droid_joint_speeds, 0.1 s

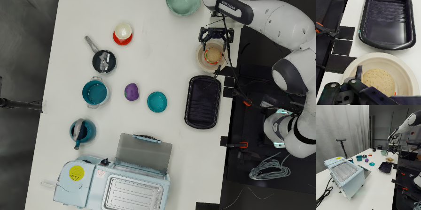R joints -46 33 -8 -101 28 88 17, 367 -302 124, -6 76 -65, 99 11 4, 86. Camera 585 52 1378, 0 -6 -100, -99 -13 1

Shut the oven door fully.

[0.00, 0.00, 0.00, -0.02, 0.01, 0.01, 0.01, 0.03]
